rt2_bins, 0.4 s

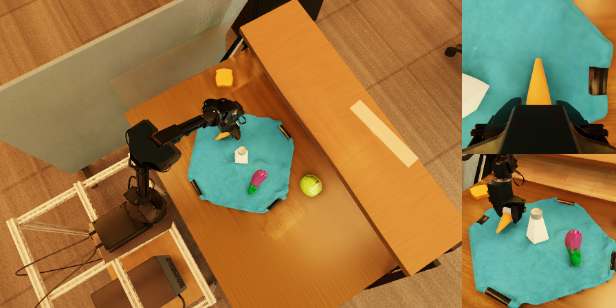R 315 74 30, -1 0 -100, 3 100 0, 40. Camera 126 -223 986, 15 23 -96, 84 -54 0

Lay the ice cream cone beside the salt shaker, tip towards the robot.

0 130 128 123 128 127 128 255
